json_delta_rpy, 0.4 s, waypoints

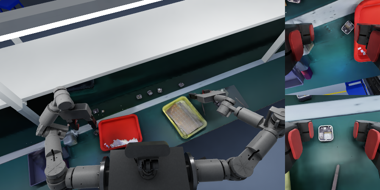R 673 -476 28, 63 12 -77, 19 -98 0, 106. L 377 426 122, -3 0 -100, -2 -100 0, 106. Camera -115 13 1293, 53 -1 -85, -5 -100 -2

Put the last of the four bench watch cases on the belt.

{"right": {"position": {"x": -1.3, "y": 4.1, "z": 0.4}, "rotation": {"roll": -0.1, "pitch": 0.0, "yaw": 0.6}}, "left": {"position": {"x": 2.0, "y": -1.1, "z": 1.0}}}
